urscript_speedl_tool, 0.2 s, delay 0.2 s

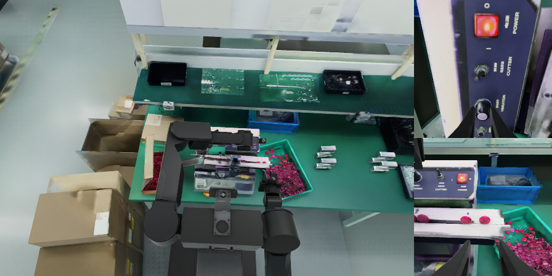R 310 1189 497, 3 29 96, 100 1 -3, 28. L 191 1160 664, 1 89 46, -3 46 -89, 15. Camera 1502, 1 86 51, 100 -1 0

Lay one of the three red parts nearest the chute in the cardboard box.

speedl(in_tool([0.000, 0.000, 0.000, 0.00, 0.00, 0.00]), a=5) # right
rq_move(180) # right
speedl(in_tool([-0.158, 0.087, -0.044, -0.85, -0.15, 0.11]), a=5) # left
rq_move(212) # left
